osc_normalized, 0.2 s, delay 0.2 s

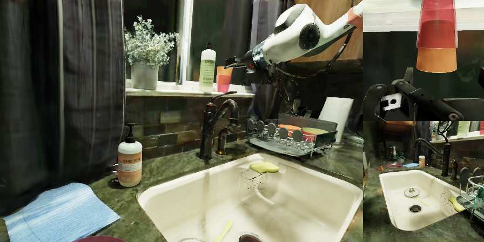R 697 -56 392, 95 -24 -18, 25 97 0, 88. Camera 126 600 296, 81 -55 -19, -55 -83 6

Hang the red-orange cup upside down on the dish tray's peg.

[0.135, -0.047, -0.006, 0.000, 0.000, 0.000, -0.97]
